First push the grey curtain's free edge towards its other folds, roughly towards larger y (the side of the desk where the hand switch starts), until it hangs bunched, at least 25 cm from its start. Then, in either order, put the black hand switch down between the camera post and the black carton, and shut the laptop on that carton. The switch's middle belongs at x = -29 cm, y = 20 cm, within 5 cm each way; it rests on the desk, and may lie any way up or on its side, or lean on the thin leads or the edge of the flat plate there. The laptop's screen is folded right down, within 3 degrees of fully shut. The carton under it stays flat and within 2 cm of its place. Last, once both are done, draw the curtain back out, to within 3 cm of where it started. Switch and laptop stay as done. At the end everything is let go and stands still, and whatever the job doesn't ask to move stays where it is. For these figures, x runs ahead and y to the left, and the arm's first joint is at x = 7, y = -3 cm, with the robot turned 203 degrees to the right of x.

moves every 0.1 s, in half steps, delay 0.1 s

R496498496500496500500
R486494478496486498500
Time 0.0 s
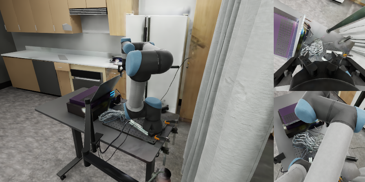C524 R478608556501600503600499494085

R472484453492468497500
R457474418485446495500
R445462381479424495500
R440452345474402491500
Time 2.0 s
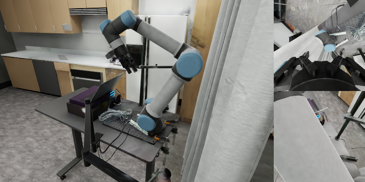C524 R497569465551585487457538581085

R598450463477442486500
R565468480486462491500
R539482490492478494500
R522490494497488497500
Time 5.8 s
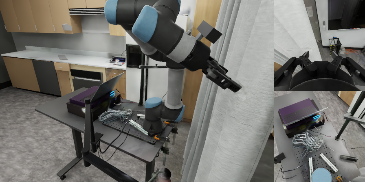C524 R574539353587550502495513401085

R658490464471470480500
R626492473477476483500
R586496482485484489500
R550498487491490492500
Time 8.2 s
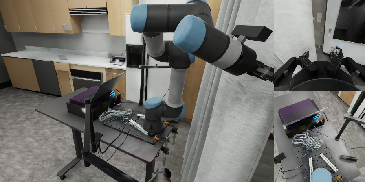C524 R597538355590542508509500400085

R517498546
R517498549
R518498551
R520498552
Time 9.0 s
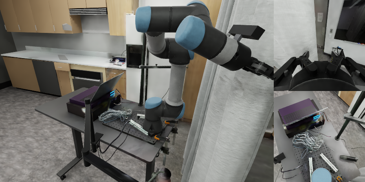C524 R601538366590542508509500400085

R517498546
R517498549
R520498552
R520498552
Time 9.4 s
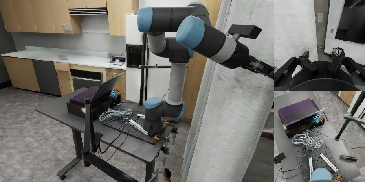C524 R602538370590542508509500400085

R519498555
R519498555
R517498546
R517498546
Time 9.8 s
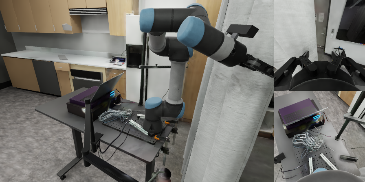C524 R604538376590542508509500400085

R517498546
R518498548
R518498551
R520500552
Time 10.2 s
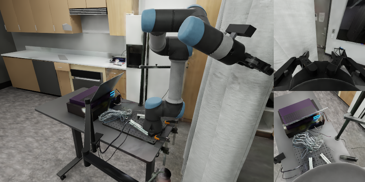C524 R606538381590542508509500400085

R521500554
R519500555
R517500546
R517498546
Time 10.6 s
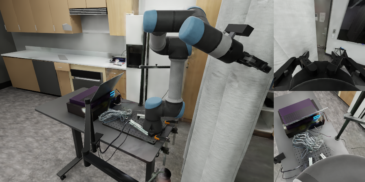C524 R608538386590542508509500400085

R517498546
R517498549
R518500551
R520500552
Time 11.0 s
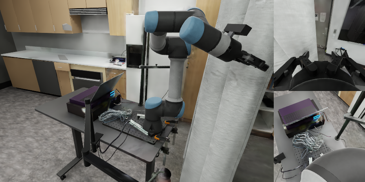C524 R609538391590542508509500400085

R520500552
R520500552
R517500546
R517500546
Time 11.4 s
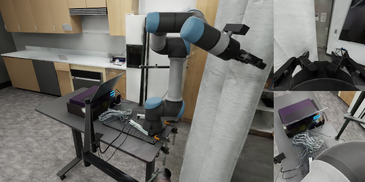C524 R611538396590542508509500400085

R517500546
R517500549
R518500551
R517500552
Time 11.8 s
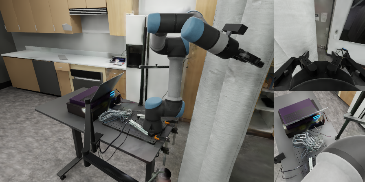C524 R613538402590542508509500400085

R517500552
R518500551
R516500545
R516500542
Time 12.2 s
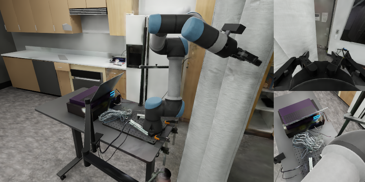C524 R615538407590542508509500400085

R515500541
R513500539
R513500536
R511500533
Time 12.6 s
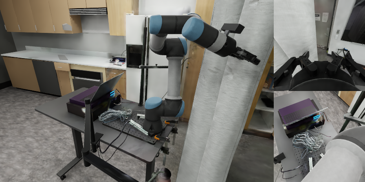C524 R617538411590542508509500400085

R511500530
R511500528
R510500526
R508500525
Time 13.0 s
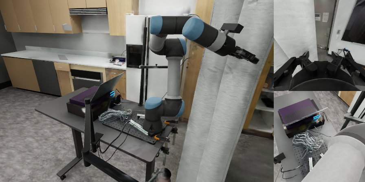C524 R618538414590542508509500400085

R509500522
R507500520
R506500519
R505500517
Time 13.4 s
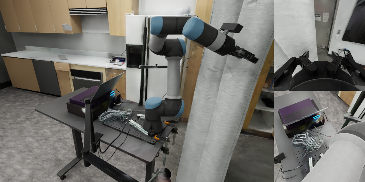C524 R619538416590542508509500400085

R506502516
R505502514
R505502514
R503502513
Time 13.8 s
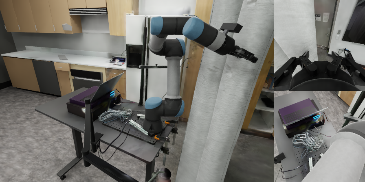C524 R619538418590542508509500400085

R503502513
R503502513
R503502513
R505502514
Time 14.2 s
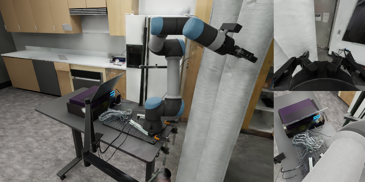C524 R619538418590542508509500400085

R505502514
R505502514
R503502513
R504502510
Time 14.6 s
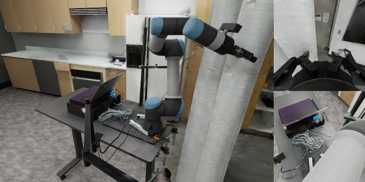C524 R620538420590542508509500400085

R502502509
R504502507
R502502506
R502502506
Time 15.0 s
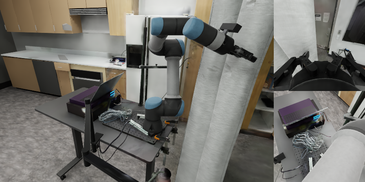C524 R620538420590542508509500400085

R501500504
hold
hold
hold
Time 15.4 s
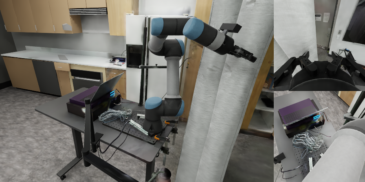C524 R620538421590542508509500400085

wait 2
R491500490500502503500
R470502463502508509500
R434502425506518519500
R382504383511530530500
R323506344517544541500
R345504368515538535500
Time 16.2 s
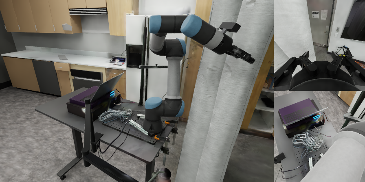C524 R614538414588548504503503400085

R292506353522548542500
R235506350530560548500
R276504381525550540500
R212504384533562546500
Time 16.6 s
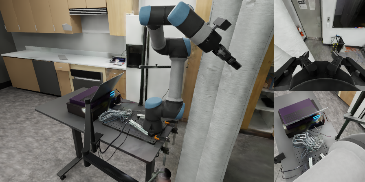C524 R586539394576565491479511403085

R278502422525546534500
R212502432533558540500
R275500454527546530500
R203500473536558538500
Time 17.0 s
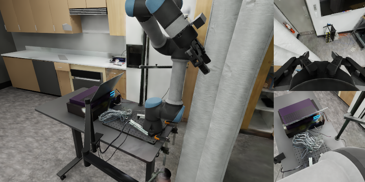C524 R556540384562577485456517412085

R267498485528546529500
R199496514538560536500
R265496519530546527500
R205492554541560534500
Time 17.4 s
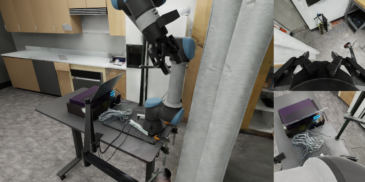C524 R525539383547587484436521426085

R273494549533546525500
R224490587541558528500
R290492574531546520500
R253486613538556525500
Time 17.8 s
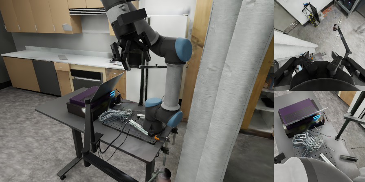C524 R495539390534593489420523445085

R312490592530542519500
R284486628537550521500
R280482653540554521500
R324486630533544516500
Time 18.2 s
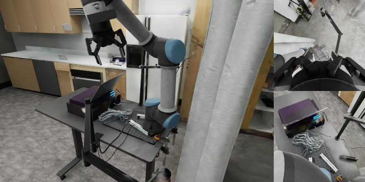C524 R470537402524597497409522465085

R332484642533544516500
R358484632529538514500
R387488611523530511500
R420490579517522507500
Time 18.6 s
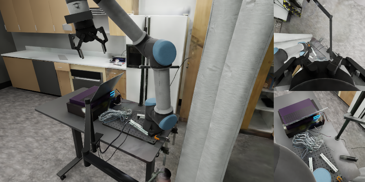C524 R453535417519598505404519482085

R450494550511514503500
R471498528507508502500
R484500515
R490500506
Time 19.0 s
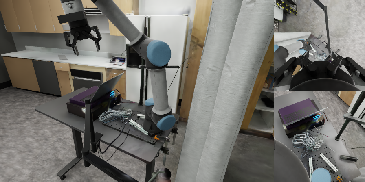C524 R446534424517598509402518490085

R493500504
R494500502
R496500501
hold
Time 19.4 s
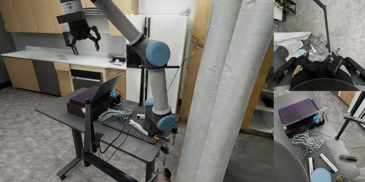C524 R445534425517598510402518491085

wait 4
R498502504499502501500
R489506515499508501500
R474510534497516503500
R458518558494528505500
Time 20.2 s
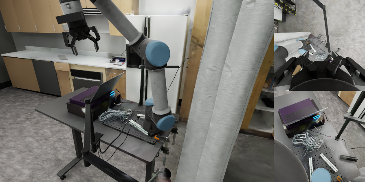C524 R444535426517598509402518493085

R443526586493540507500
R431536615491554508500
R422546644491566511500
R419558671489576512500
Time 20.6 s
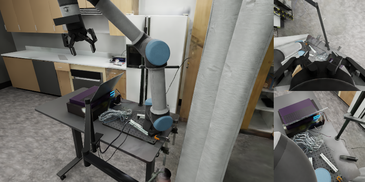C524 R436538437515599504402515509085

R423570697489584515500
R433584720489592518500
R449596738489598521500
R469578688492576515500
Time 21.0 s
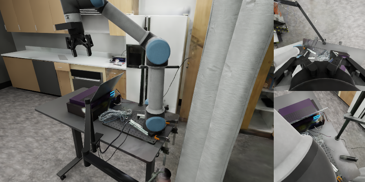C524 R427547461509599495410510543085

R484588696492580518500
R502600704493584519500
R521616725495594521500
R524596680496576517500
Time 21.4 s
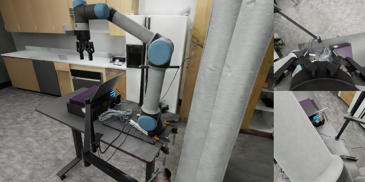C524 R424558485499599490430506571085

R540608686496582517500
R557618687498584518500
R576636697497592521500
R566610655499574517500
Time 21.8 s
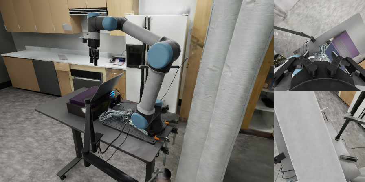C524 R429571509488599491458503591085

R579620652500576518500
R591624644500578518500
R604636643502582520500
R614642637503584521500
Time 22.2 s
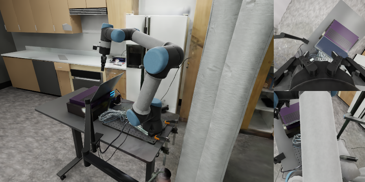C524 R437584525480598495485502599085

R616642624504582520500
R613636606505576517500
R603622588505568514500
R588606569505558512500
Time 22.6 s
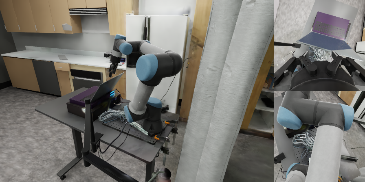C524 R451600541472596505519500598085

R572586551504546510500
R552564534504532507500
R534542520502520506500
R519524510501512504500
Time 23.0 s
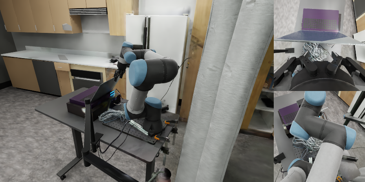C524 R461612549469594513540500592085

R510512505501506501500
R504506502
R503504500
hold
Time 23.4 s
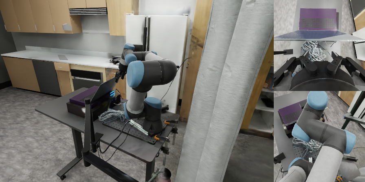C524 R462613549469594514542500591085

hold
hold
hold
hold
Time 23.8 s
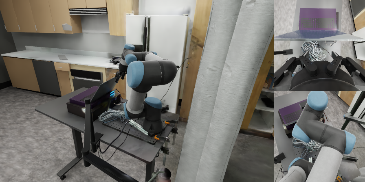C524 R462614549469594515542500591085

hold
R488496505500500500460
R477492507500500500460
R467488511500500500460
R461484513
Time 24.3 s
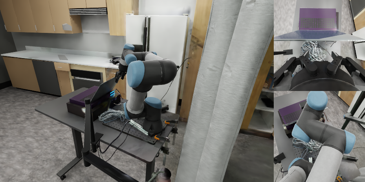C524 R461613550469594515542500591072

R457482514500500500460
R454480517500500500460
R454480517500500500460
R455480516500500500460
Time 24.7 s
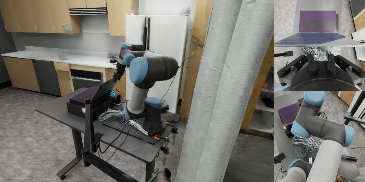C524 R456612551469594515543500590033

R456478517500500500467
R456478517500498500481
R456476517500498500494
R455474519500498500495
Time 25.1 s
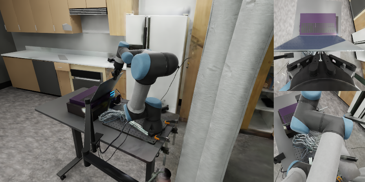C524 R452610553470594514543500590003

R456474520
R455474519
R454474520
R458476519
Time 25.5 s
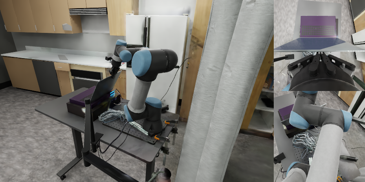C524 R447607555470594514543500591001

R455478519
R455482519
R452484521
R452486521
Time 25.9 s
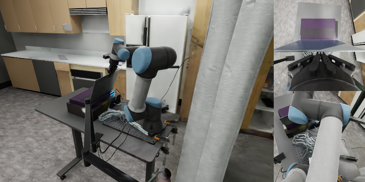C524 R442605558470594514543500591001

R451488523
R449490521
R449490521
R454490520
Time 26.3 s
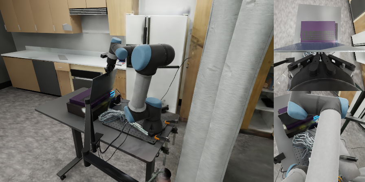C524 R437604560470594514542500591001

R454492520
R454496520
R451498520
R449500521
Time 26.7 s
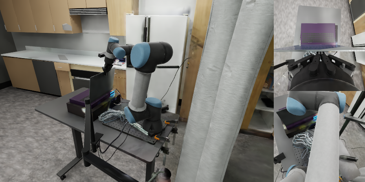C524 R432604562470594514542500591001

R449500521
R448502522
R448502522
R451502520
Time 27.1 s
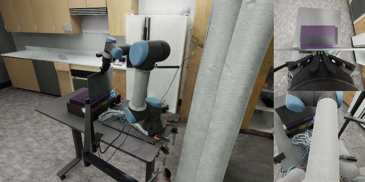C524 R427604565470594514542500591001

R452504518
R452508518
R452510518
R452512518
